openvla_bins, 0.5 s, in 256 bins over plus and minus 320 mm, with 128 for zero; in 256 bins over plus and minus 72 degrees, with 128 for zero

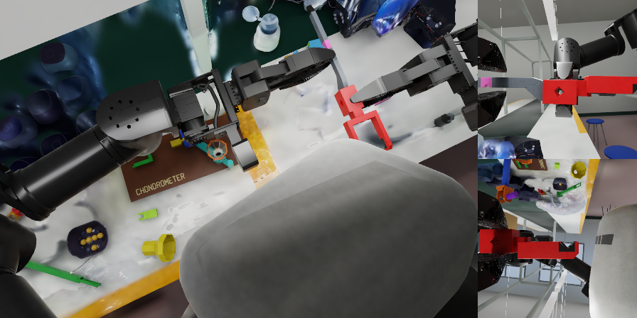R 195 -99 538, -93 37 -5, 0 -12 -99, 30. L 149 -170 535, 93 -35 4, 0 12 99, 23. Camera 873, 0 -20 -98

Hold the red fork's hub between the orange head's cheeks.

128 128 128 128 128 128 0 116 133 127 128 128 128 70
